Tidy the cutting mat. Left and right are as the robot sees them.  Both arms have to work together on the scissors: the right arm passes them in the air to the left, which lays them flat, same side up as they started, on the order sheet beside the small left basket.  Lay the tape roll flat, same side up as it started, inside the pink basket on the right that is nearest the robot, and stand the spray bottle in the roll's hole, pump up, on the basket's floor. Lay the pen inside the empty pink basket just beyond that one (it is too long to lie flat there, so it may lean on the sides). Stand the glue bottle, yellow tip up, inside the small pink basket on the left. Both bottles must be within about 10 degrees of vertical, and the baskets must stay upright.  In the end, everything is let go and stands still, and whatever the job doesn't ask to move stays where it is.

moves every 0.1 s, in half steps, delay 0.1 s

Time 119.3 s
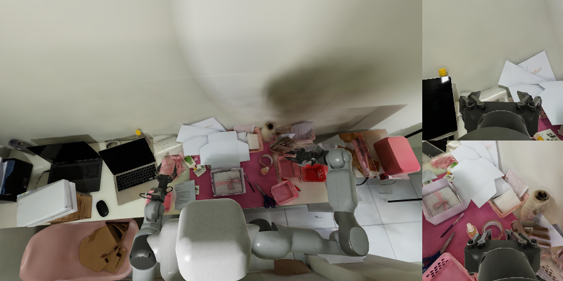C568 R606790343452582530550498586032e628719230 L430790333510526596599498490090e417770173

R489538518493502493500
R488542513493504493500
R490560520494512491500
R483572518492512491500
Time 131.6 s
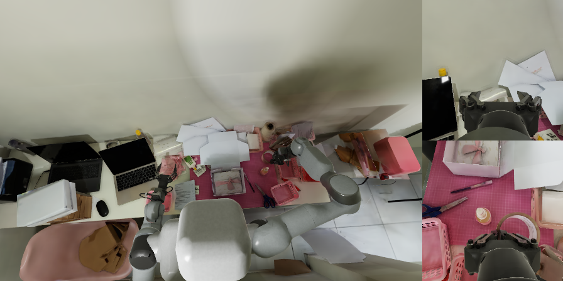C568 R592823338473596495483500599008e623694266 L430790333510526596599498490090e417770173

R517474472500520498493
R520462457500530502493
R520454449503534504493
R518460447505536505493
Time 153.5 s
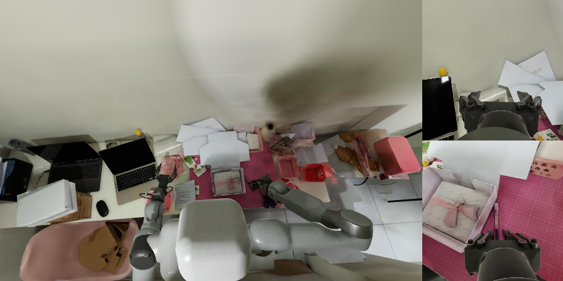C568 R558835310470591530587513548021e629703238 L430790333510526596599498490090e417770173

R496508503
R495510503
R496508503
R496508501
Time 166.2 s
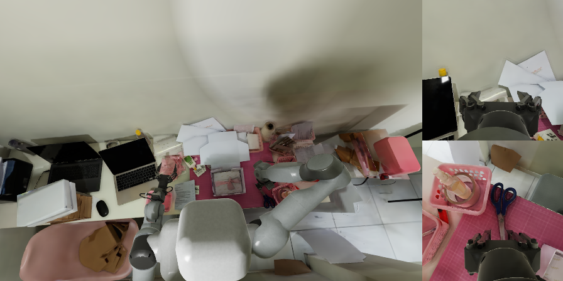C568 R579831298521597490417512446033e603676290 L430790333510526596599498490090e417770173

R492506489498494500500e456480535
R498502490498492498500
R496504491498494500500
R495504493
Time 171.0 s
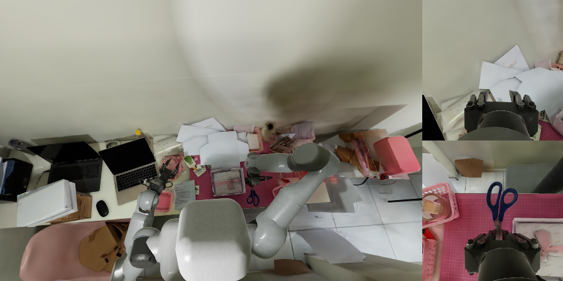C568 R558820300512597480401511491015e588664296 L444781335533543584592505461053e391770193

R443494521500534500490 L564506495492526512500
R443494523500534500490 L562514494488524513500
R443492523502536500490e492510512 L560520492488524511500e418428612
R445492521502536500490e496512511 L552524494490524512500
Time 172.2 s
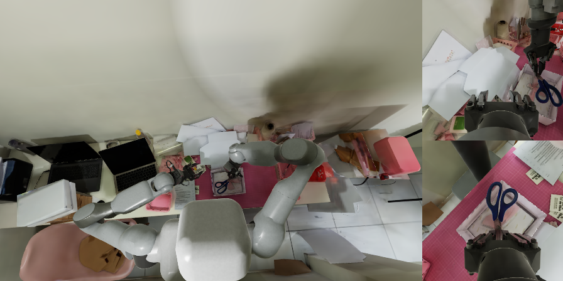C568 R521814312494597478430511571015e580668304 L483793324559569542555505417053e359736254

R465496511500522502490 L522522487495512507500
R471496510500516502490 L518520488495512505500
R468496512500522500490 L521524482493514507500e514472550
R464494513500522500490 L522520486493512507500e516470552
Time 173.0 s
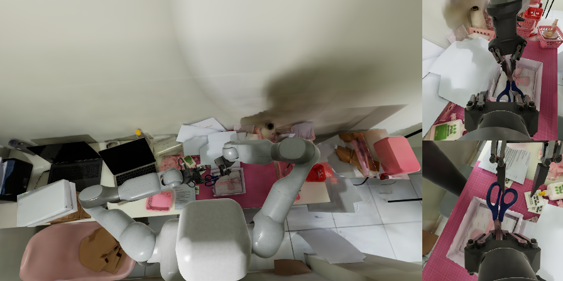C568 R510812316488597481451511586015e579670306 L491799317559576527540501408053e364728271

R485500505500510500490 L504512497498504502500
R489500504500508500490 L504510497498502502500
R491500504500506500490 L504508497498502502500e509472525
R491500504 L504508497498504502500e510462531
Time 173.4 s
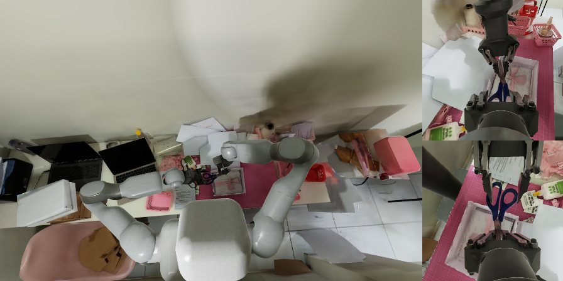C568 R507811316486597482457511589015e579671306 L493801315559577524537500407053e366724275

R491500504500506500490 L500508502499504504500
R491500504500508500490 L500508500
R495500503 L500504502
L498504502e504480511
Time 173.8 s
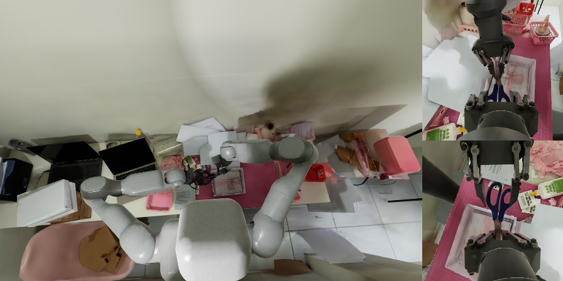C568 R505811317486597482460511591015e578671307 L494802314559578522535500406053e367720279

L496504503e504480511
L495502505
L497502505
L497502505
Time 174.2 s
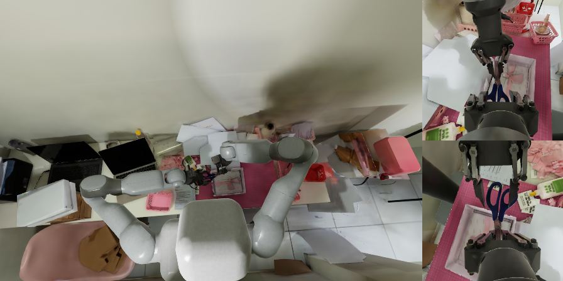C568 R505811317486597482460511591015e578672307 L494802314559578522535500406053e368718280

L499500504
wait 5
L514512507
L525522513500502500500
L518518507e525482534
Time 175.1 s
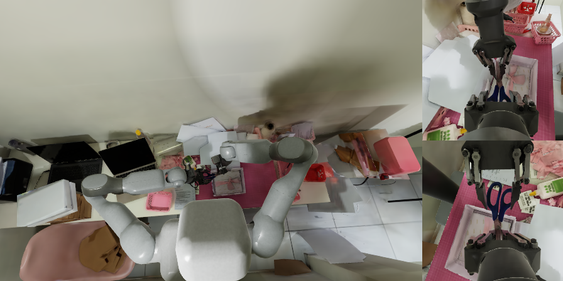C568 R505811317486597482460511591015e578672307 L497804316559578522535500406053e370717283

L513518506e525474534
L512518510
L514520507
L511514504e523482526
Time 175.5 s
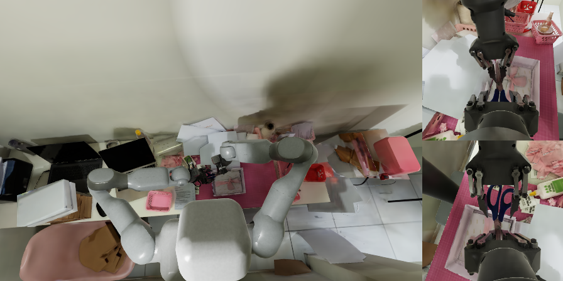C568 R505811317486597482460511591015e578672307 L500807318559578522534500406053e375715288

L510514500e523474526
L505512505
L505512505
L507512503
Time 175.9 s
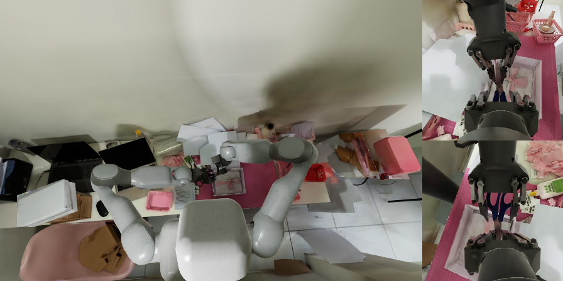C568 R505811317486597482460511591015e578672307 L501809318559578521534500406053e378713292

L508514500e522486520
L506510499498500500460e518482517
L498502502500500502460
L498500502500500502460
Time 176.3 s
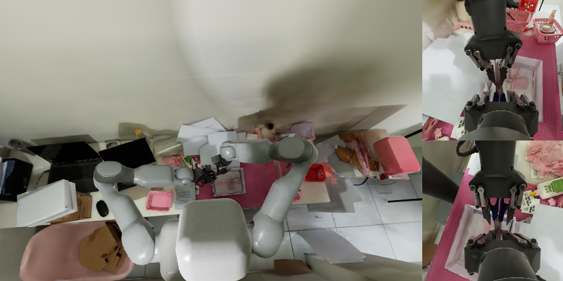C568 R505811317485597482461511591015e578672307 L503811318559578521534499406037e381711295

L500500500500500502469
L500500500500500500469
L500500500500500500469
hold
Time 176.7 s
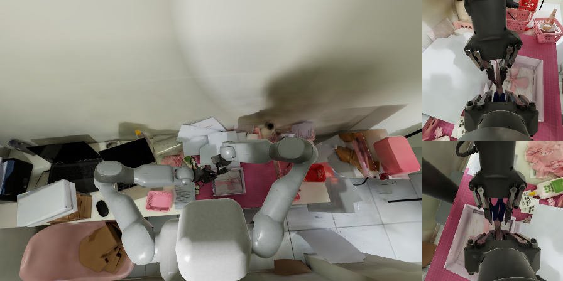C568 R505811318485597482461511591015e578672307 L503811318558579521534500406033e381711295

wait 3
R500500498500500500522
R500498498500500500522
R500498500500500500518
R501496504500500500505 Le508480509
R505474507 Le510476510
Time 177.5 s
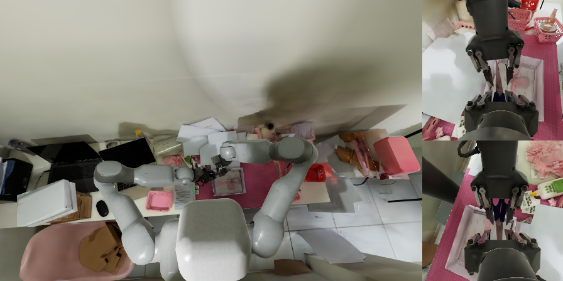C568 R505811317486597482460511591035e579671307 L503811318558579521535500406033e381711295

R509452513
R514452518 L486500493500510500490
R520464517 L477500486500520500490
R527478513 L461502487500528500490
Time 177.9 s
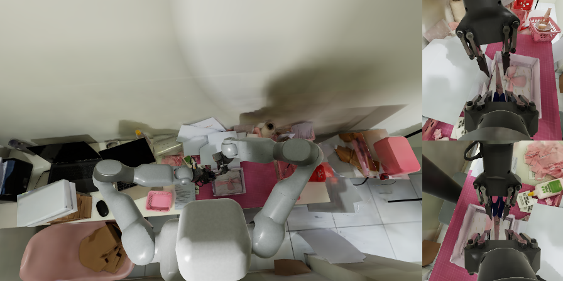C568 R508803318486597481460512591035e581667303 L502811316559579517529500404033e381708295

R527486511e515484481 L456502484500534500490
R528492509 L450506483500534502490
R530494508 L452504483500534500490
R530494508 L452506483500534500490
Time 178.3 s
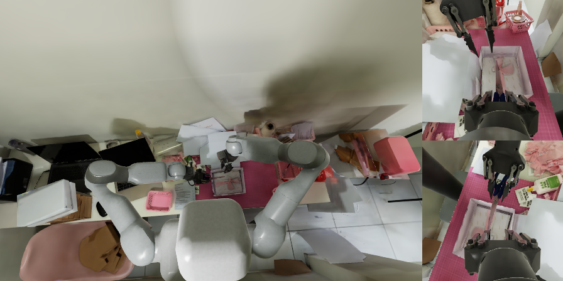C568 R513801320486597482460511591035e584665300 L493812311562578501503499400033e378701292

R528494509 L452508485500536502490
R528494509 L454508483500536500490
R531496510 L452508483500536500490e497490496
R531496510 L451510481500536502490e500494498
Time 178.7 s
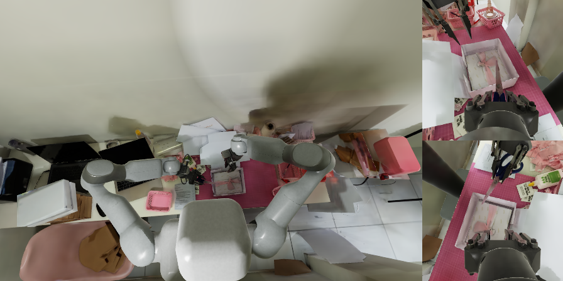C568 R520800321486597481460512591035e588664297 L483813305559578482471499404033e377697292

R529494511 L456510482500534500490
R529494511 L457512478500536500490
R529494511 L455514478500536500490
R531494510e527506482 L455512480500536500490
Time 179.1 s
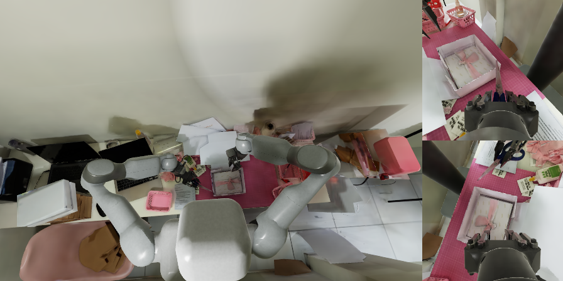C568 R526799322486597481460512591035e592664294 L474816300553578467447500415033e378697292

R531494510e527508482 L453514481500536500490
R527494511 L455516478498536500490
R529494511 L455518476498536500490
R522496510 L457522476498538500490e510516510
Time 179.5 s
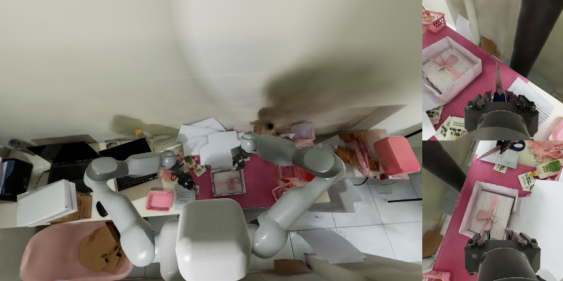C568 R531799324486597481460512591035e595665291 L466819297543578456428500430033e380698294

R516496509 L457522476498538502490e510520510
R509498504 L463522477500536500490
R505498503 L463522477500536498490
L460526475498536500490
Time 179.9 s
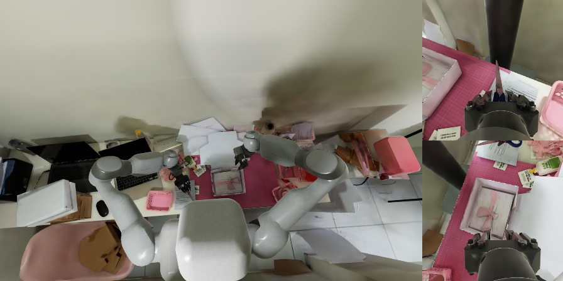C568 R534798324486597482461511591035e597665290 L456825291528579445410501456033e384703297

L460530475496538501490
L465534478496538501490e519536513
L468538482498538500490e516542509
L485540487498528498490
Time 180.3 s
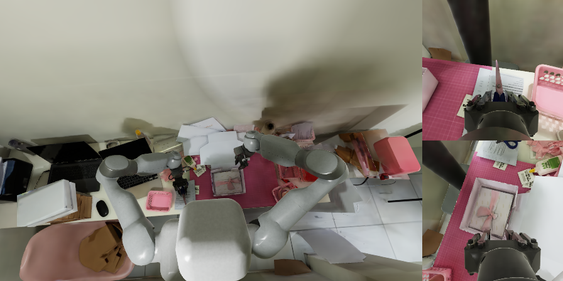C568 R534798325486597482461511591035e597665290 L449832287511579439402500482033e388709300

L495542493498520500490
L495536497498512500490
L498528498
L496516501e499520496
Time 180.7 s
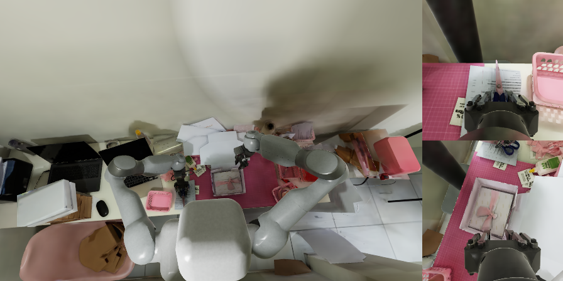C568 R534798325486597482461511591035e597665290 L448841287505579438400500491033e391716301

L498508498e495516495
L500500498498500500527
L498496498498500500527
L496494499500502500522
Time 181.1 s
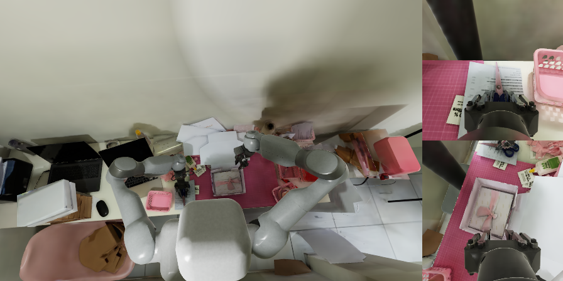C568 R534798325486597482461511591035e597665290 L448842287505579438400499491052e391718300

L498494498500502500507
L499470496
L499452496
L500462498e482484489
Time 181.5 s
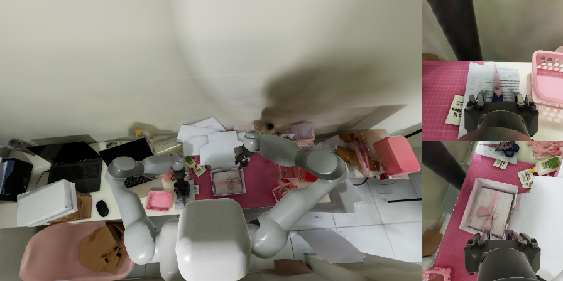C568 R534798325486597482461511591035e597665290 L448839287505579438400499491058e390716300

L499470494e481494487
L504470489
L504470491
L501474496
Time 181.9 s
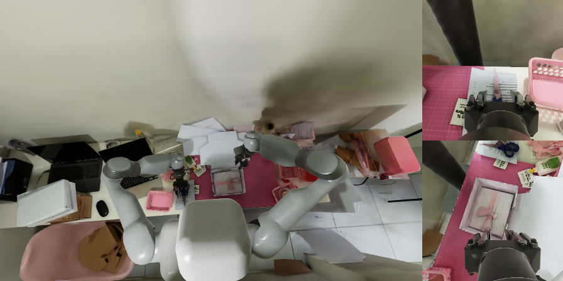C568 R534798325486597482461511591035e597665290 L448832287505579438400499491058e387713299

L501478496
L501482494e488500490
L501484494e486504491
L504486491
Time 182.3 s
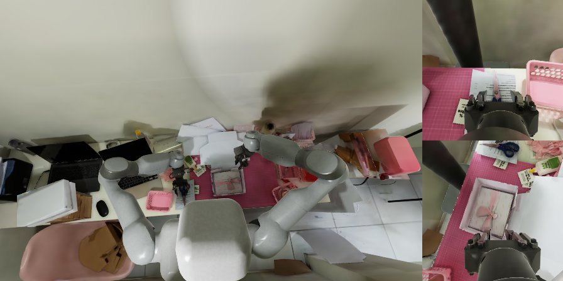C568 R534798325486597482461511591035e597665290 L448829288505579439400499491058e385712298

L502486491
L500486492
L501488496
L501492494
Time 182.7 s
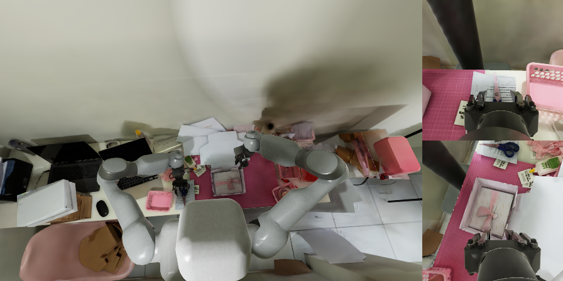C568 R534798325486597482461511591035e597665290 L448828287505579439400499491058e384712297

L501494494
L501496496
L501496496
L501496496
L499496496
hold
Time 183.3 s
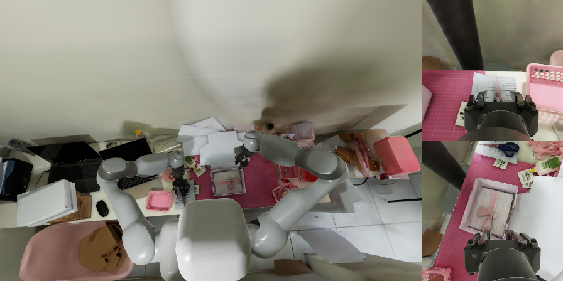C568 R534798325486597482461511591035e597665290 L448827287505579438400499491058e384711297

hold
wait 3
L503500518508494500518
L509500537516488501518
L515498556525482501512
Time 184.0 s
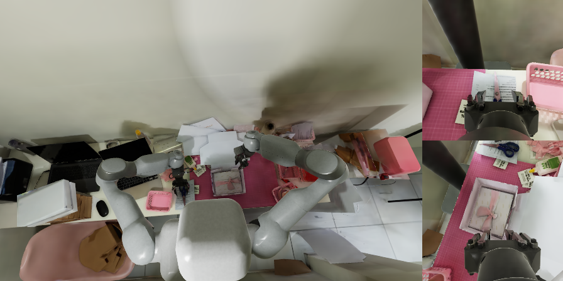C568 R534798325486597482461511591035e597665290 L448827289506581442401499489069e383710296

L517496566529478502500
L518494568531478504500
L519496568531478504500e478502482
L519496566531480502500e480508483
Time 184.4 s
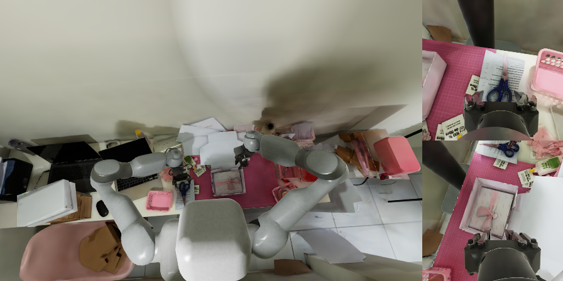C568 R534798325486597482461511591035e597665290 L451827303511592462404500473076e380708294

L520498561529478502500
L520498559529478502500
L519496564531480502500
L517496566531480502500
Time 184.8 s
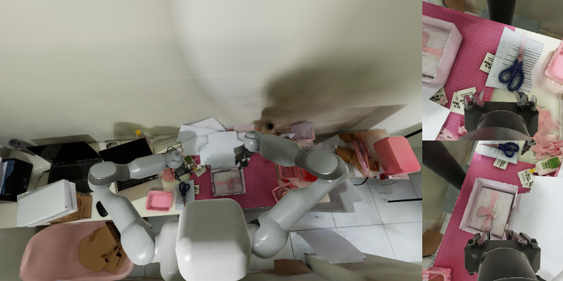C568 R534798325486597482461511591035e597665290 L454827319512599489410506456076e378708292

L519496566529480502500
L513496536516488501500
L512498528515490501500e502516502
L510500539519486502500e505520503
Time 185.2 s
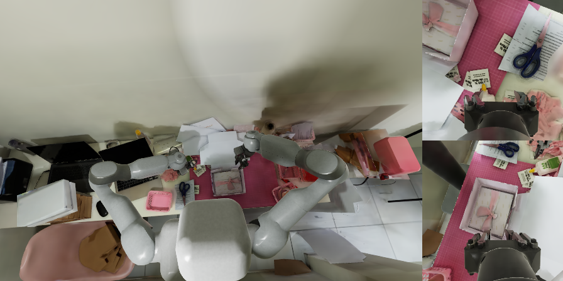C568 R534798325486597482461511591035e597665290 L456826329511599506415512448076e378709293

L515500534516488501500
L512502520510494500500
L509502515508494500500
L506500519508494500500
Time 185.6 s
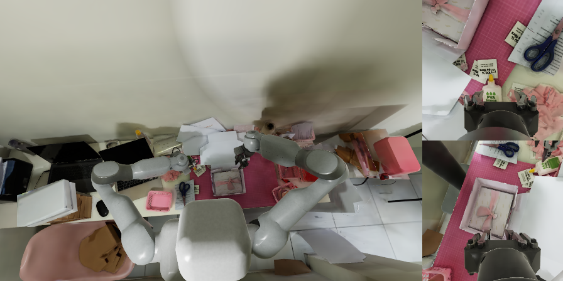C568 R534798325486597482461511591035e597665290 L458826335508598517419516443076e379711293

L507500517508496500500
L505500517508494500500
L507502513506494501500
L507502513506496501500
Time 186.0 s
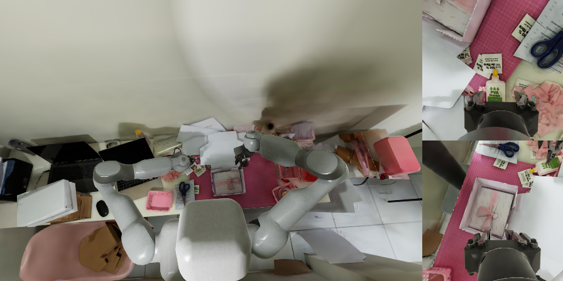C568 R534798325486597482461511591035e597665290 L458825339506597523422519441076e381712294

L507502515506496501500
L505502513506496499500
L502502508
L499502504
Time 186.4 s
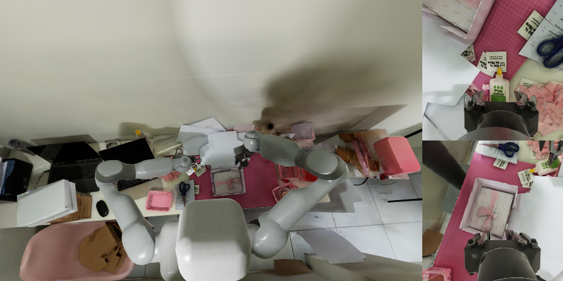C568 R534798325486597482461511591035e597665290 L459825341506596527423521440076e382713295

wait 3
L502524508
L503546514500500502500
L497562517
L496564519
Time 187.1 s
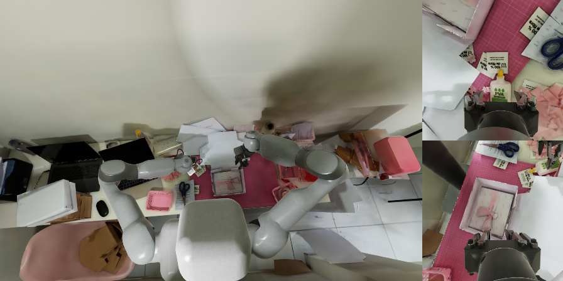C568 R534798325486597482461511591035e597665290 L461831342506596527422522441076e384716296

L491550514
L492536512
L494518509500500502469
L493508505500500502469e497512496
